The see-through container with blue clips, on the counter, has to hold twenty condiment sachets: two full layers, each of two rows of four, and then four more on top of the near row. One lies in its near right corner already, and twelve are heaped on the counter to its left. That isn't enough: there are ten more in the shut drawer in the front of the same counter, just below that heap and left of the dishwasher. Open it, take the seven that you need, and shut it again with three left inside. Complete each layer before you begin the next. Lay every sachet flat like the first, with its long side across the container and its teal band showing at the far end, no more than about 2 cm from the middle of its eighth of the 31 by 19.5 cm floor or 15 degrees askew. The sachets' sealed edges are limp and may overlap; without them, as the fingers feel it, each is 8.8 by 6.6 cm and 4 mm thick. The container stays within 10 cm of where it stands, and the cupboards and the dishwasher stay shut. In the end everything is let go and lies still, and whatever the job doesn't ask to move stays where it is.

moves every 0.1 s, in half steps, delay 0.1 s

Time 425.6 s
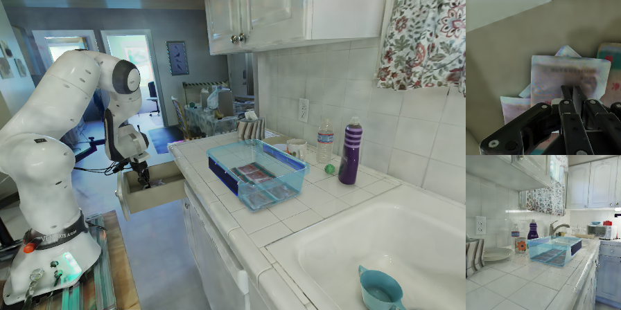C523 R376650515512599500488501599009e397500441

R494504499
R496502498
R496500498
R498500497
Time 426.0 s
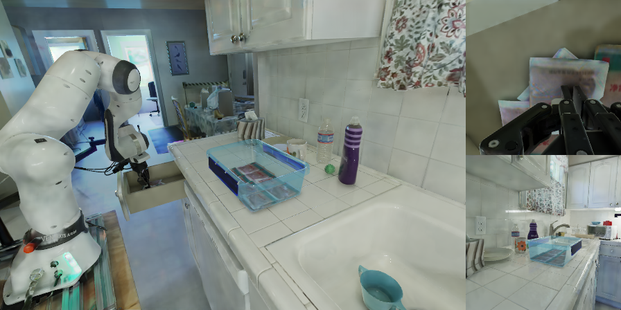C523 R375650515511599501489500599009e397500441

R498500497
R499500496
R499500496
R499500496
R499500496
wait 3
R488500496
R476502497
R464502498
R456502499
R454502500
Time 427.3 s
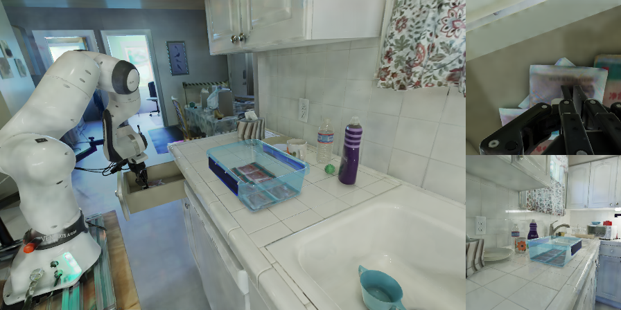C523 R372651515511599501489500599009e396501442

R456502504
R472500505
R487498506
R498482508
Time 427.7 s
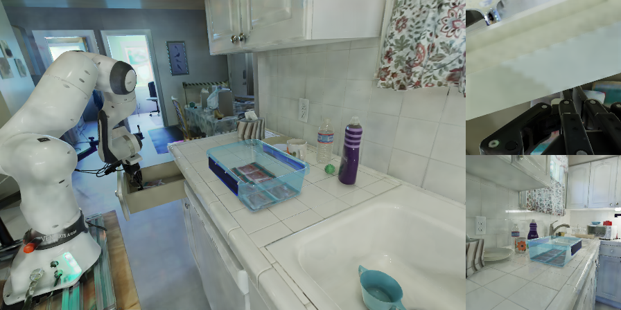C523 R365651514510599501489500599009e393501443

R504468509
R514454510500502500540
R523444508499500498540
R534438503499500498540
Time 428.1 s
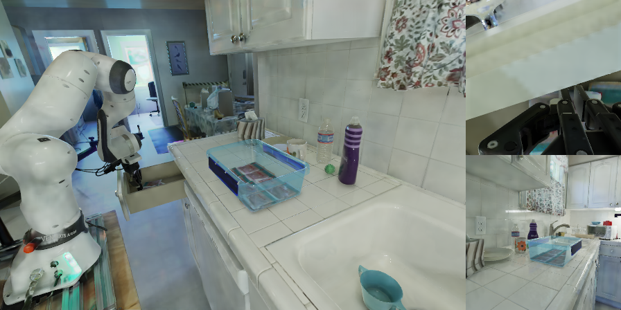C523 R365650515510600501490500600016e393500442

R539436497497498499540
R530448494496498498540
R520462494496496498540
R510474493496496498540
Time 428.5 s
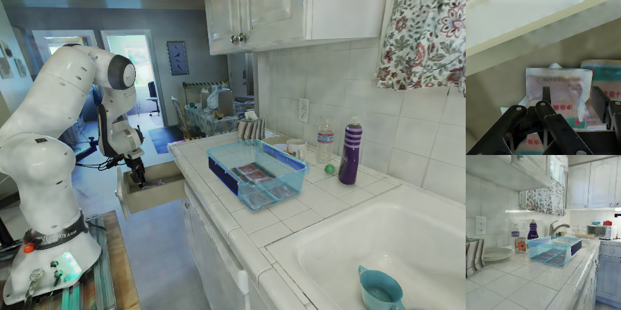C523 R369644516510600502492499600052e395496439

R504480492496496498531
R504482495496496498522
R507482495497496499513
R506482498
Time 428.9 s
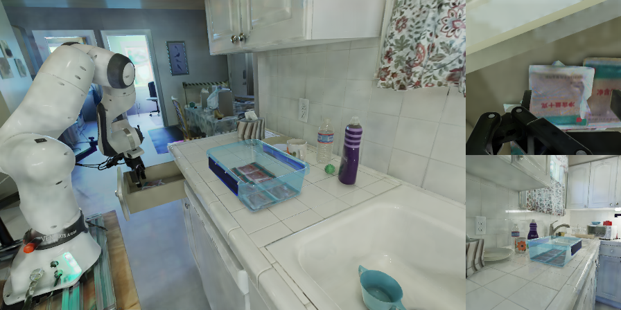C523 R369643515510599501491500600086e395495438

R506486498
R504492499
hold
hold
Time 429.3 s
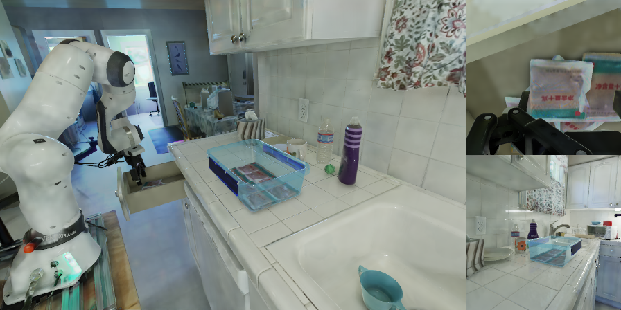C523 R370641515510599501490500599087e396494437

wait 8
R506508501
R511514502
R522530500
R529540500
R530546501
R525544507504500502500
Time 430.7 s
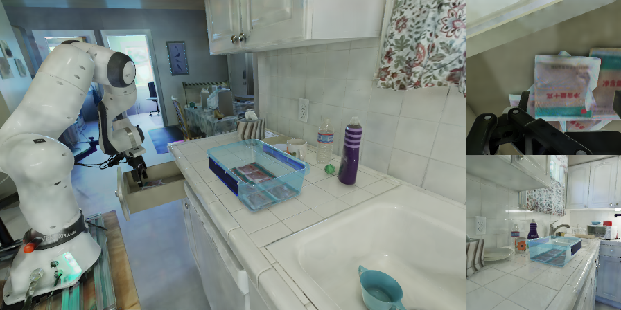C523 R373643513511599499491502600087e396495437

R516542513
R511538516506498501500
R508534519506498501500
R506534520506498501500
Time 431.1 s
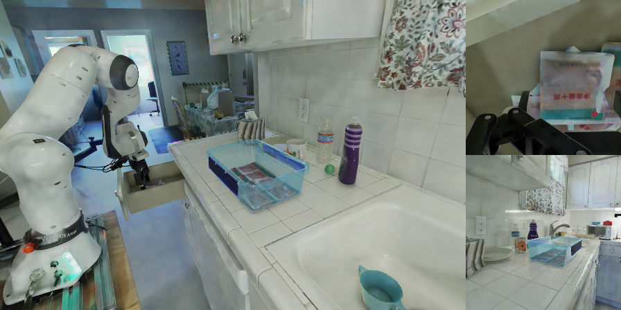C523 R375647512510600498492503600087e398497439

R506534520504498499500
R506534520506496498500
R505530518506496498500
R504524519506498498500
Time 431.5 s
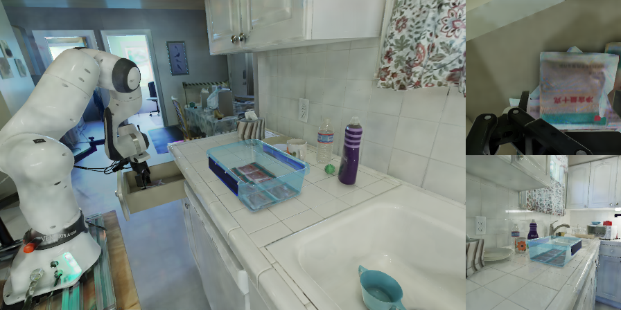C523 R376650512509600498491503600087e398499440

R503518518506498498500
R501514519506498498500
R501514519506498498500
R501514519506498498500
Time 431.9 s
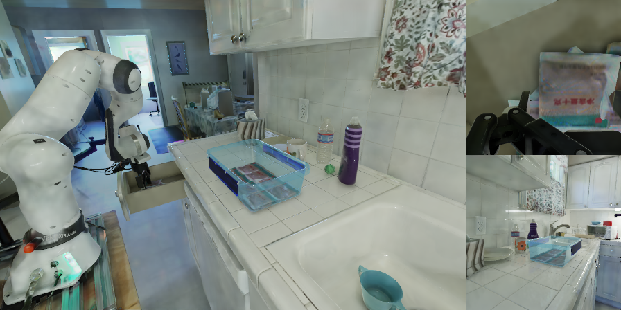C523 R376651512509600498491502600087e399500440

R500514514
R500510510
R501506504
hold
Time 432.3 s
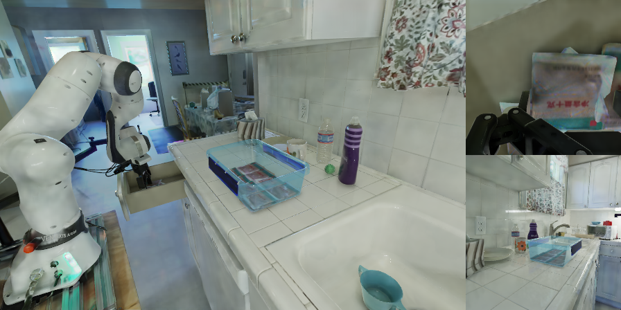C523 R376652514509600501490500599087e398502441

hold
hold
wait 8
R502498496
R502498496499500498468
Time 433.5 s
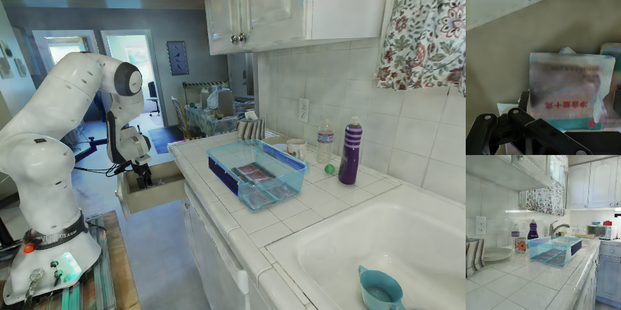C523 R376653515510600501490500600087e398502442

R502498496499500498468
R502498496499500498471
R502498496499500498481
R500502493499500498490
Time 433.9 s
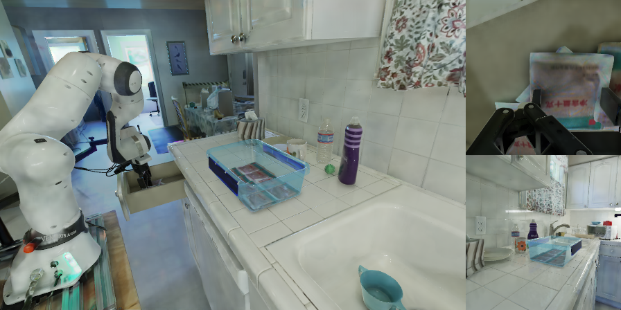C523 R376652515510600501490500600065e398502441

R500504493499500498491
R500504493499500498492
R499506498
R499508503
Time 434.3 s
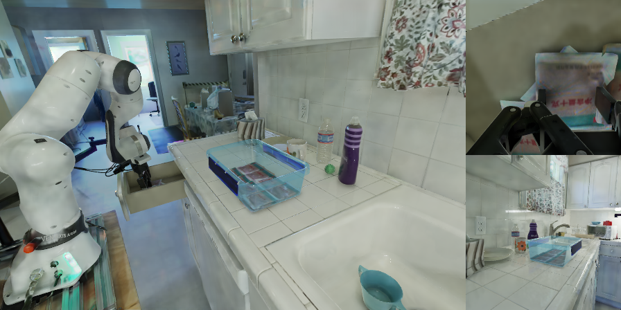C523 R376652514510599501490500600056e398501441

R499508503
R499508503
R499508503
R499508503
R499506503
R499506503
R500492500
R502476499
R506436491
R510396483
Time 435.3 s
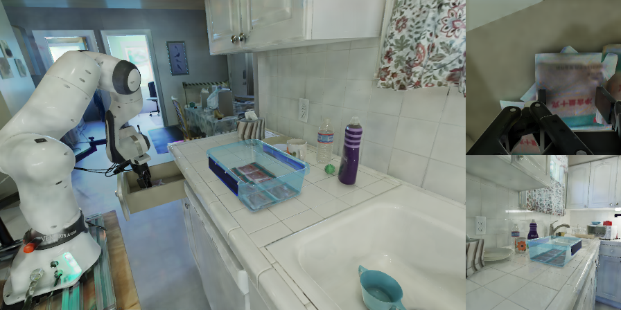C523 R376652514511599501490500600056e398500440

R513354474
R517324464498498501500
R516356460
R519358450496492498500
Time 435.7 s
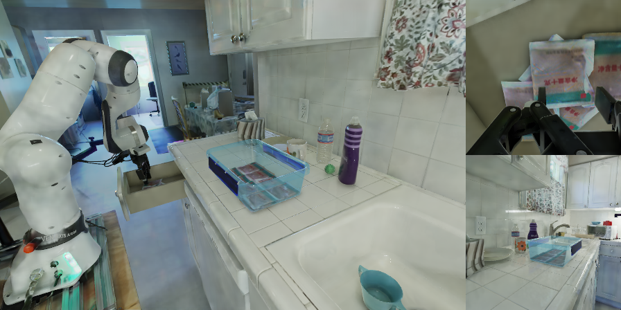C523 R377637516509600502492498600056e399492434

R519358443494490499500
R521346442494490502500
R527332445496488501500
R548336443496488498500
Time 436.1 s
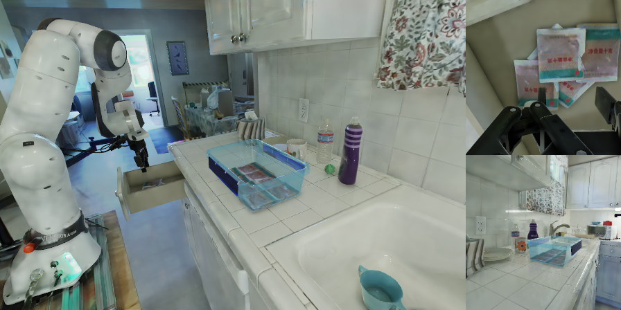C523 R379618514507600502489499599056e397481422

R564344441495486496500
R575382443497488495500
R573418447497490495500
R562450452495492496500
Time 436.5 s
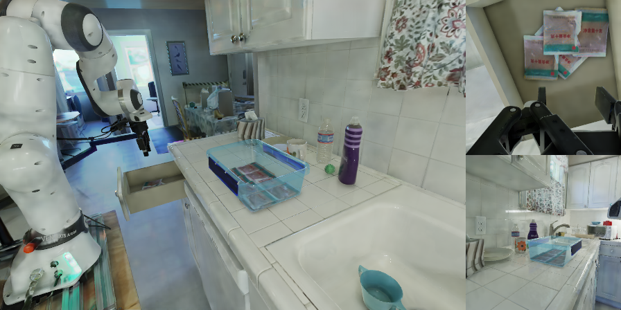C523 R388598511506600503485498599056e391471409

R547468455494492499500
R533476463494494499500
R523478467494494499500
R518480470496494498500
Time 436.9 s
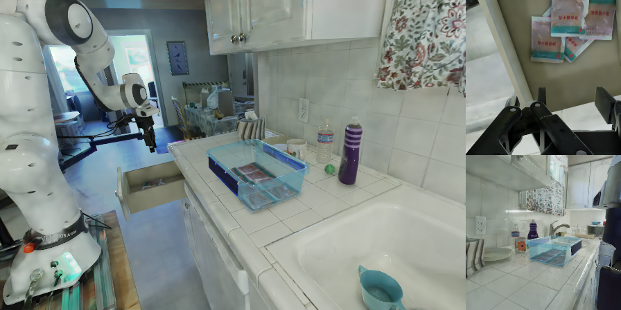C523 R396594509507600502483499599056e388469404

R515480473497494499500
R515480473
R518480473
R518480473
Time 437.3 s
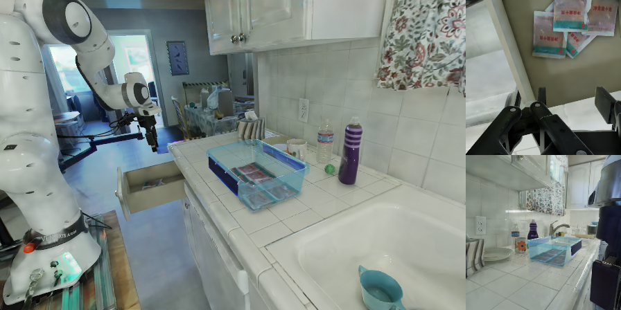C523 R399593508507600502482499598056e388468404

R513480474
R509482474
R505484475
R500484476
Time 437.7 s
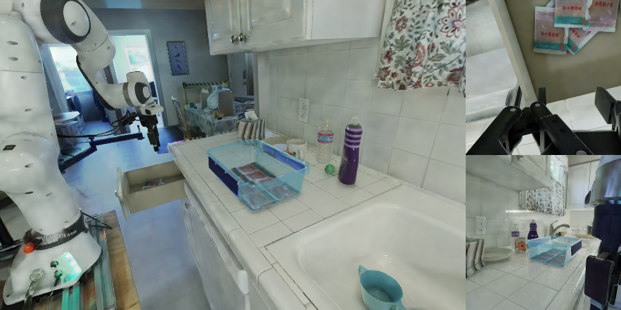C523 R401592508507600502481499598056e388468403

R500484476
R500486478
R500490483
R499496488
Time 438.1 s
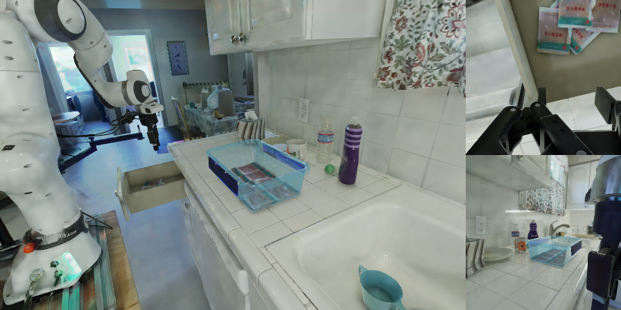C523 R402591506507600501480500598056e386467402

R498500494
hold
R499502503
R499502506
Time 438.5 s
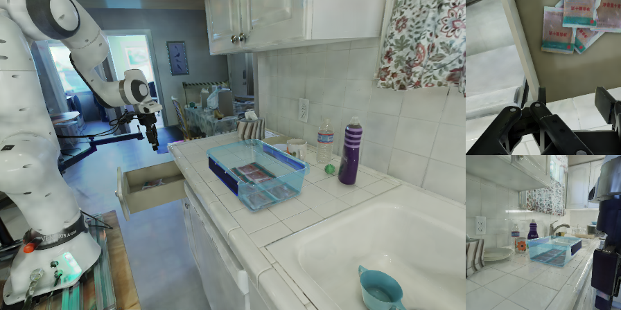C523 R401590504508600501480501598056e384466400

R499502506
R497502507
R497502507
R497502507
R497502507
R497502507
R491516508501500502532
R485528513501500502532
R474552518500502500529
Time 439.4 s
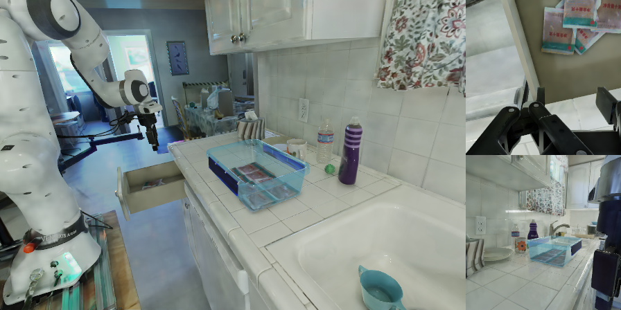C523 R401591504507600500480501598063e385467401

R464572522501502497520
R461582525501502497511
R459588526
R462592529
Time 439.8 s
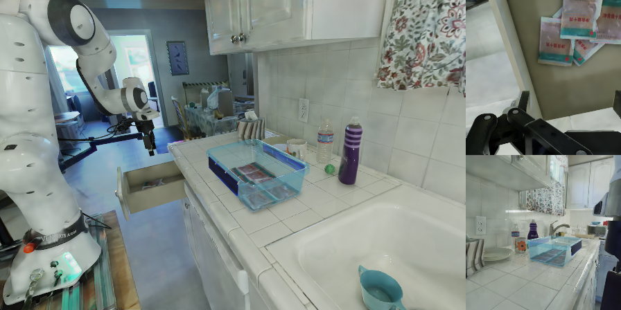C523 R395599506507600500480502598088e390470406

R463592531502504499500
R475568527
R473568528
R474572530502504496500
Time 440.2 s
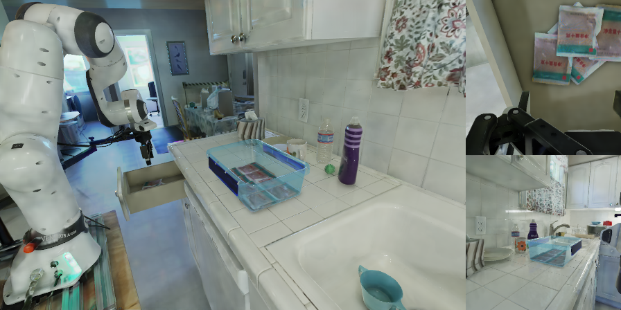C523 R389611508506600499480502598088e396475414

R468582532503504493500
R474566525504504495500
R469572526
R475570527502502496500
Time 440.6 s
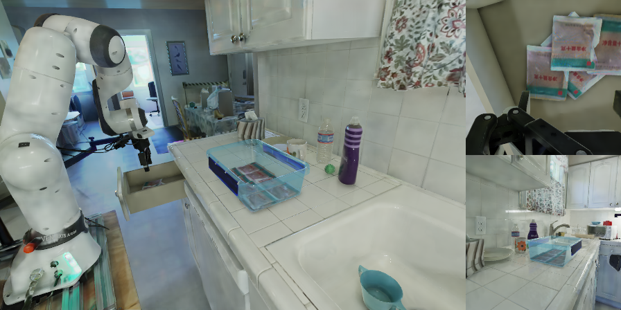C523 R384621510506600499481502598088e399481421

R475570527501502494500
R475568527502502496500
R484550523504502495500
R489544520504502495500
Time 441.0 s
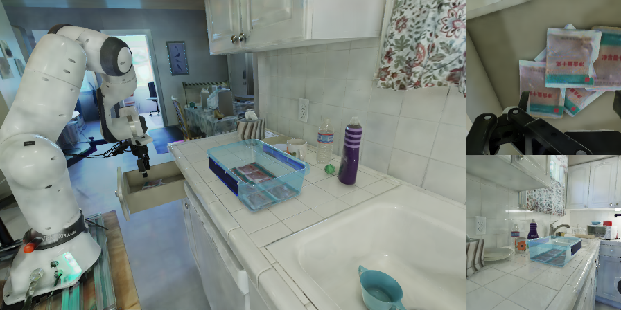C523 R380629512506600499482502598088e400486428

R493536517504502495500
R493534517504502495500
R493532515504502495500
R493530515504500495500
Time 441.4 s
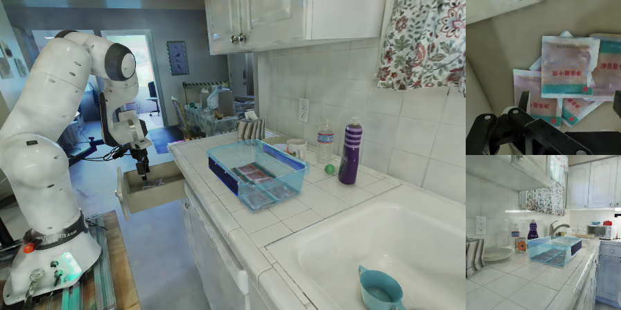C523 R378633513506600499483502599088e400489431

R495528513504500495500
R495528513503500493500
R495528513503502493500
R498524511504502495500
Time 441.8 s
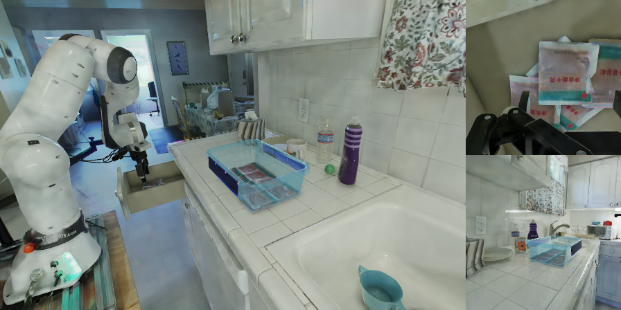C523 R376636514506600499483502599088e400491433

R500518510504500495500
R504514509504500495500
R506512508504500495500
R506510508504500495500
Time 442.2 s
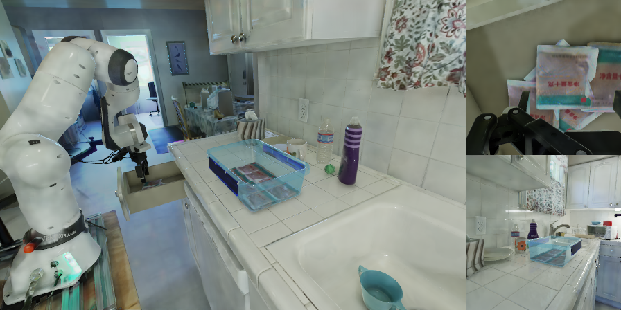C523 R375638514506600499483502599088e400493434

R505510507504500495500
R502510506504500495500
R499506503
hold
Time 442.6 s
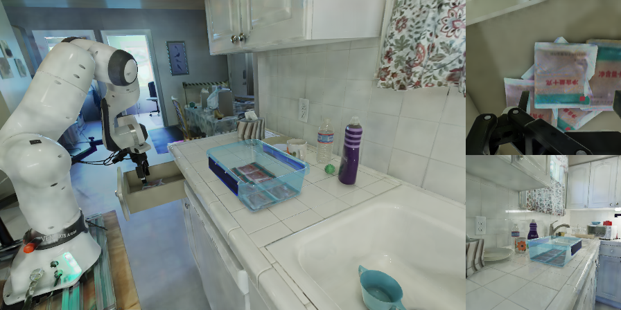C523 R376639515508600500483501599088e399493435

hold
hold
hold
hold
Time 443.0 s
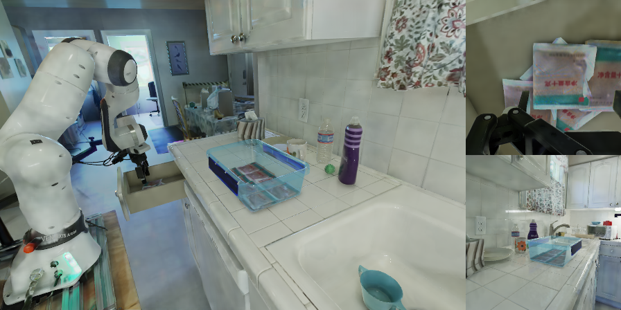C523 R376639515509600501484501599088e398493435

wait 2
R502508499
R500516500
R500534500497500499500
R497546499
R497552502
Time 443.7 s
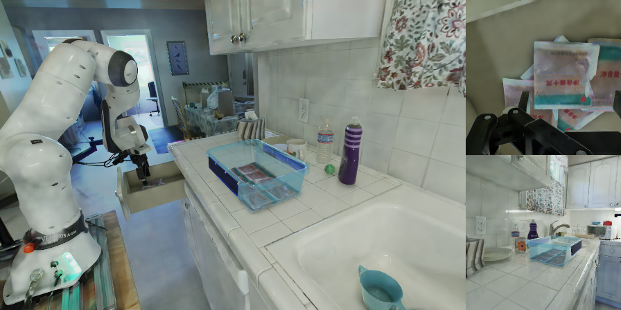C523 R377641515509600500483501599088e399494436

R496548505
R497540507
R497532507
R499526506
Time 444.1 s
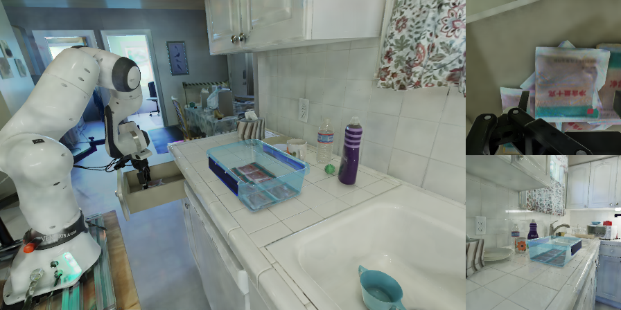C523 R377647515509600499483502599088e399498439

R499524506
R499524506
R499524506
R498518504
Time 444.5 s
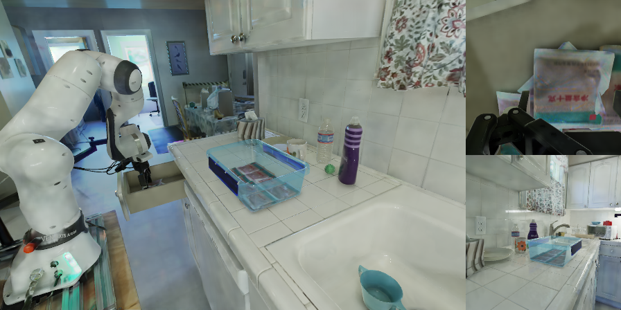C523 R377650515509600499483502599088e399501441

R498512504
R498508504
R498504504
R498504504
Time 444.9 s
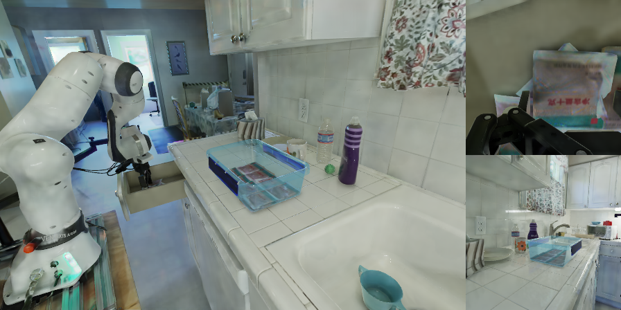C523 R377652515509600499483502599088e399502441

R497504502
R498504501
hold
hold
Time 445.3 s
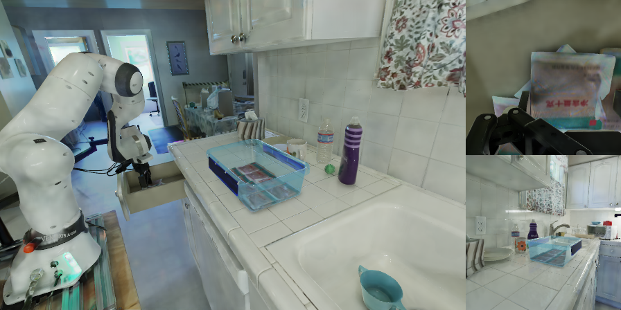C523 R376652515509600499483502599088e399502442

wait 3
R500488500
R500478500
R496464498500500500460
R491450497500500500460
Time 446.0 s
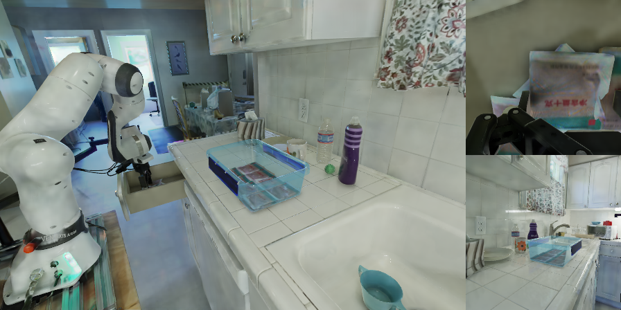C523 R377652516509600500484502599086e399502442

R484452494500500500460
R481460486497502499460
R488480479494502499460
R493494473494502499460
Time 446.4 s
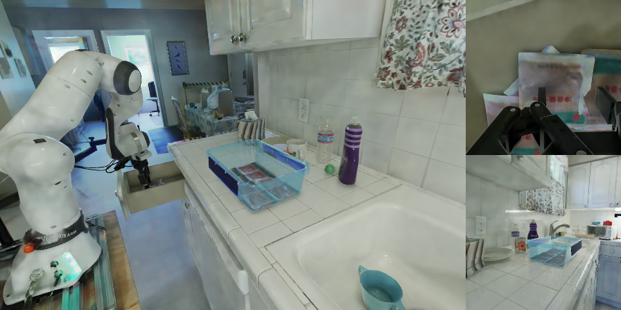C523 R374648519509600503483499598052e398501441

R498502472494502499463
R498500477494502499472
R501506480494502499482
R500510483494502499491
